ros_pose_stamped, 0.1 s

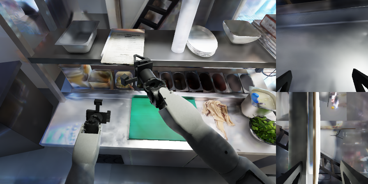R 656 68 432, 91 41 1, -1 -1 100, 56. L 599 295 88, 78 7 -63, -2 -99 -14, 89. Camera 158 60 821, 63 0 -77, 0 -100 0
right_pose: {position: {x: 0.6561, y: 0.0680, z: 0.4315}, orientation: {x: 0.384, y: 0.589, z: 0.598, w: 0.385}}
right_gripper: {position: 0.0556}
left_pose: {position: {x: 0.5994, y: 0.2951, z: 0.0878}, orientation: {x: -0.901, y: 0.037, z: -0.427, w: 0.059}}
left_gripper: {position: 0.0894}

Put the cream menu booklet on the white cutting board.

right_pose: {position: {x: 0.6244, y: 0.0551, z: 0.4263}, orientation: {x: 0.387, y: 0.590, z: 0.595, w: 0.386}}
right_gripper: {position: 0.0562}
left_pose: {position: {x: 0.6014, y: 0.2940, z: 0.0887}, orientation: {x: -0.901, y: 0.036, z: -0.427, w: 0.059}}
